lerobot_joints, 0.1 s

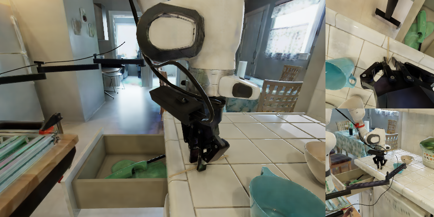R joints 31 27 -20 -131 20 154 -30, 514 72 13, -2 -2 -100, -41 91 -1, 29. Camera 424 -229 263, 2 93 -36, 100 -1 1
{"j1.pos": 31.1, "j2.pos": 27.0, "j3.pos": -20.3, "j4.pos": -130.7, "j5.pos": 20.5, "j6.pos": 154.3, "j7.pos": -29.8, "grip.pos": 32}

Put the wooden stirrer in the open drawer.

{"j1.pos": 31.0, "j2.pos": 27.0, "j3.pos": -20.2, "j4.pos": -130.7, "j5.pos": 20.4, "j6.pos": 154.4, "j7.pos": -29.8, "grip.pos": 29}
